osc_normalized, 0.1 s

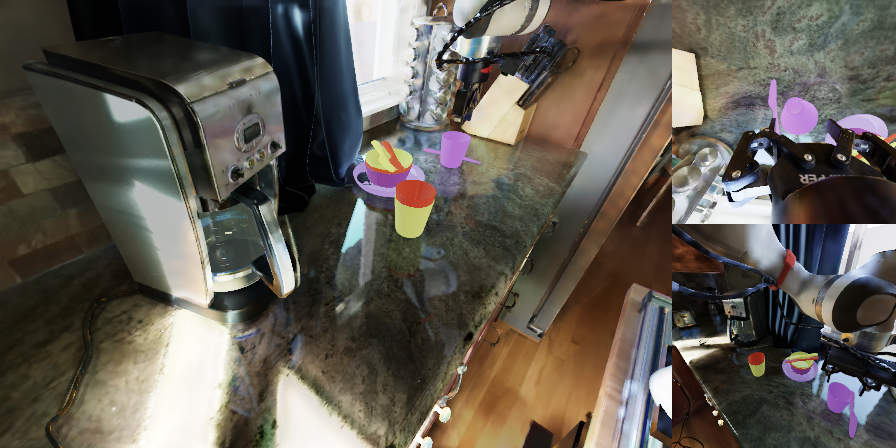R 583 -336 116, 0 -1 -100, -16 99 -1, 88. Camera 242 518 426, 55 -58 -60, -73 -68 0

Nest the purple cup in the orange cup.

[-0.001, 0.000, -0.003, 0.000, 0.000, 0.000, -1.00]
